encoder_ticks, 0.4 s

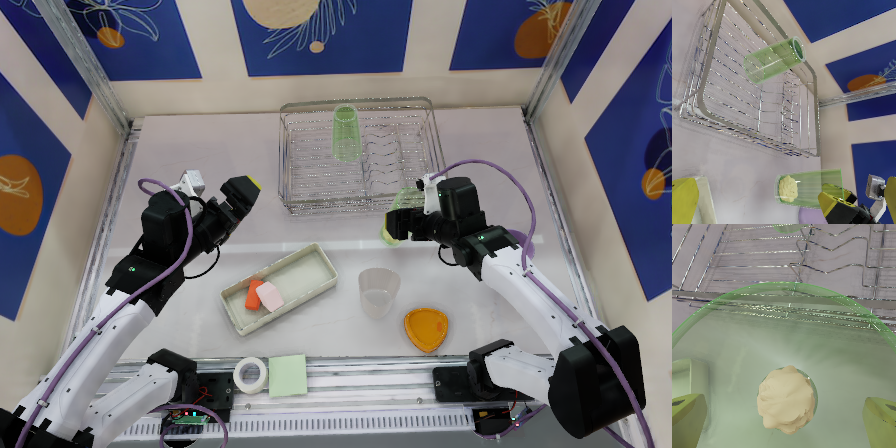R joints 19 65 43 -20 -9 15, 311 -168 167, 64 40 -66, 28 -92 -29, 78. L joints -23 51 46 -16 9 -60, 290 154 279, 78 -51 -36, 5 -53 84, 92. Camera -169 -18 968, 50 0 -86, -2 -100 -2
2268,2786,2541,1824,1944,2216,78,1789,2625,2566,1866,2156,1364,92

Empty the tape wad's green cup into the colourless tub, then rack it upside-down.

2297,2855,2646,1968,1800,2469,38,1687,2698,2410,2329,2090,1069,93
